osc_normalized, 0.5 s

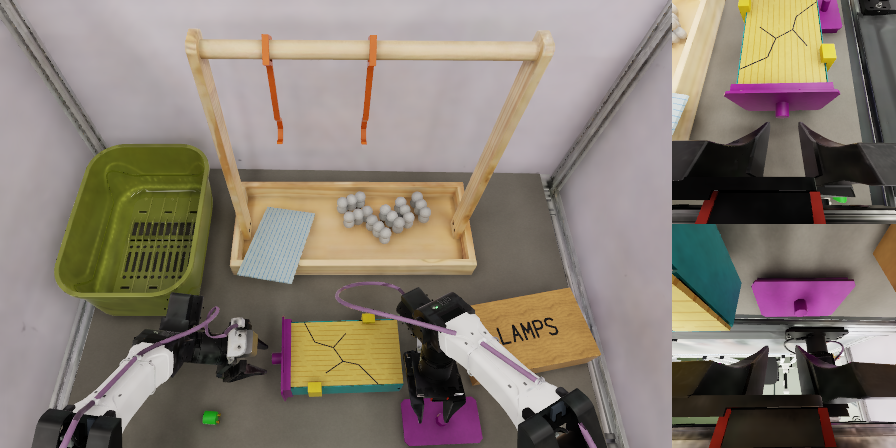R 150 -188 108, -32 -3 -95, 4 -100 2, 43. L 255 140 83, 4 -90 -44, -100 -5 0, 46. Camera 4 -2 1050, 50 0 -86, 1 -100 1

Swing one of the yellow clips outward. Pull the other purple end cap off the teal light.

[0.029, 0.312, 0.117, 0.008, -0.364, -0.001, -0.01, 0.000, 0.000, 0.000, 0.000, 0.000, 0.000, -0.04]
